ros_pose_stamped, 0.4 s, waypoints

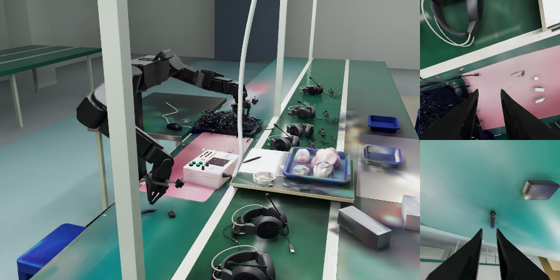R 251 -475 48, -27 -21 -94, 65 -76 -2, 25. L 386 339 158, 24 -4 -97, -27 -96 -3, 40. Camera 954 -1725 812, -33 88 -34, 94 35 0
right_pose: {position: {x: 0.2507, y: -0.4753, z: 0.0479}, orientation: {x: 0.922, y: 0.345, z: -0.166, w: 0.054}}
right_gripper: {position: 0.0250}
left_pose: {position: {x: 0.3861, y: 0.3391, z: 0.1582}, orientation: {x: 0.983, y: -0.138, z: 0.122, w: 0.003}}
left_gripper: {position: 0.0397}

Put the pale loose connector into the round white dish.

right_pose: {position: {x: 0.2944, y: -0.4548, z: 0.0888}, orientation: {x: 0.927, y: 0.338, z: -0.152, w: 0.053}}
right_gripper: {position: 0.0268}
left_pose: {position: {x: 0.4038, y: 0.3013, z: 0.1528}, orientation: {x: 0.966, y: -0.234, z: 0.106, w: 0.006}}
left_gripper: {position: 0.0395}
